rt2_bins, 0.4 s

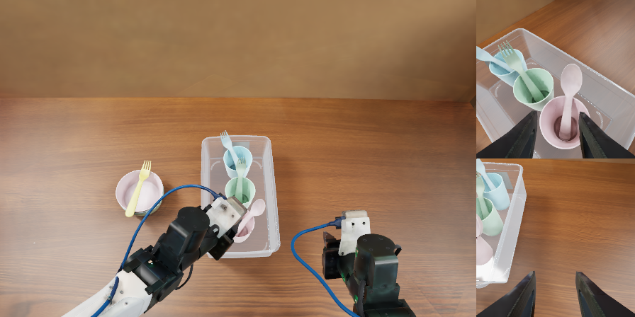R 253 -232 189, 76 5 -64, 7 -100 0, 38. L 304 -13 169, 62 -57 -54, -71 -70 -8, 38. Camera 37 -8 933, 48 -2 -88, -1 -100 2

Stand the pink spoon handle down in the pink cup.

0 128 128 128 128 128 128 154 108 172 151 129 138 158 153
